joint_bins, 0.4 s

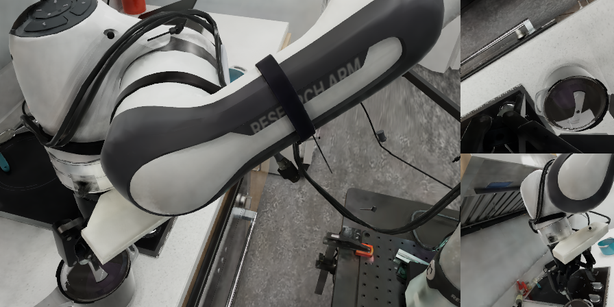R joints -5 0 25 -120 -2 122 52, 523 183 180, 3 -1 -100, 51 86 1, 88. Camera 296 437 665, 20 -68 -70, -96 -28 0

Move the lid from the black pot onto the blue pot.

130 151 125 152 119 125 134 255
